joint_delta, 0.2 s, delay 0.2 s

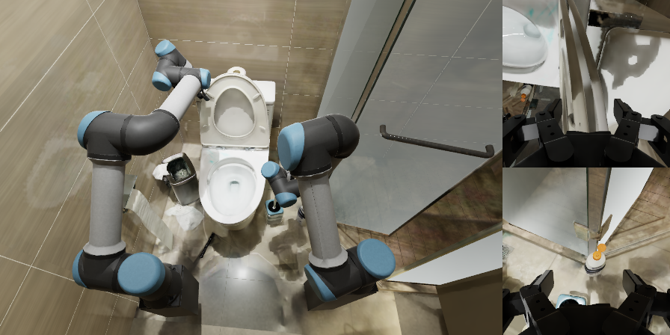R joints -164 -45 126 -172 -124 -271, 444 -227 486, 16 -54 -83, -96 -29 0, 80. L joints -192 -40 53 -114 -116 -106, 833 191 763, 7 -47 -88, 100 3 6, 62. Camera -186 43 1641, 55 -4 -84, -6 -100 0

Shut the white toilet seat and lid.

R500500500500500500501 L500485528477498500484
